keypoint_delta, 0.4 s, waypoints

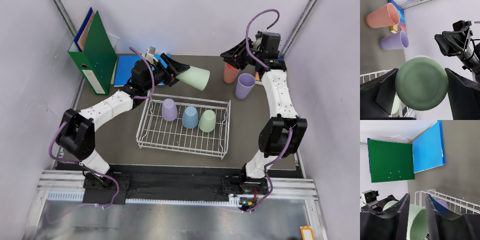R 187 649 649, -55 39 74, 50 86 -8, 25. L 12 670 588, 74 11 67, 29 -94 -16, 70. Camera 970, 0 88 47, 100 0 0

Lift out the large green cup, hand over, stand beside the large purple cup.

R464493487488431498463450504 L475496521444515546496444515
